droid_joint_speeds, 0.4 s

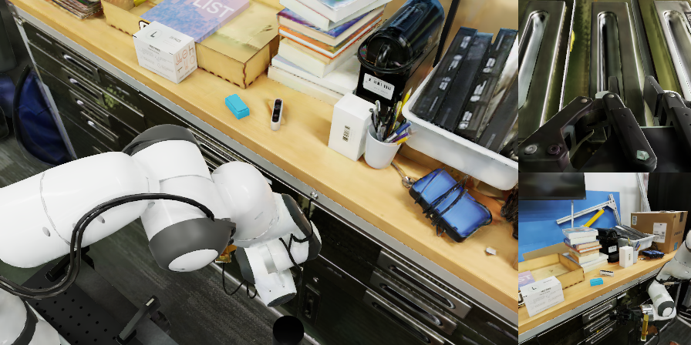R joints -33 72 11 -96 86 100 -79, 596 46 153, 47 88 0, 0 0 100, 26. Camera 37 -542 1157, 48 43 -76, 66 -75 0

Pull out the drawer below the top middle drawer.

[-0.05, -0.11, -0.03, -0.22, -0.04, -0.04, -0.11, 1.00]
